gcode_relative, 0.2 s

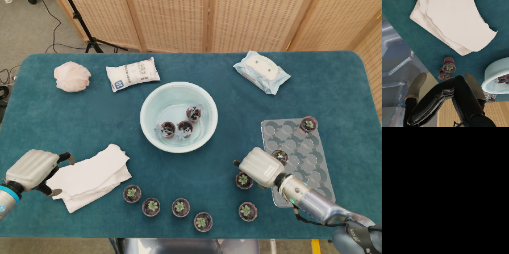R 348 -200 89, -17 18 -97, 71 70 0, 67, tips -22 86 128, -36 141 144, -29 81 87, -42 78 75, -55 82 61. L 359 327 177, -18 -49 -85, 94 -33 0, 68, tips 33 80 127, 49 138 137, 46 76 89, 53 76 66, 69 76 56. Camera 209 -26 859, 37 0 -93, -6 -100 -2

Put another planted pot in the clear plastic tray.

T1 G91 G1 X-3.1 Y3.6 Z-1.2 A0.3 B0.3 C0.3 S73.7
T2 G91 G1 X0.0 Y0.0 Z0.0 A0.0 B0.0 C0.0 S73.7
